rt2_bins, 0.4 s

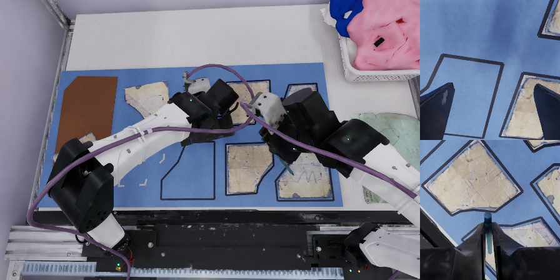R 230 -94 153, 31 50 -81, 81 -58 -5, 6. L 291 72 70, 36 6 -93, 23 -97 3, 88. Camera 4 6 849, 33 7 -94, 3 -100 -7

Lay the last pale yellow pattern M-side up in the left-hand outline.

0 138 133 119 114 151 98 254 142 172 126 136 105 135 0
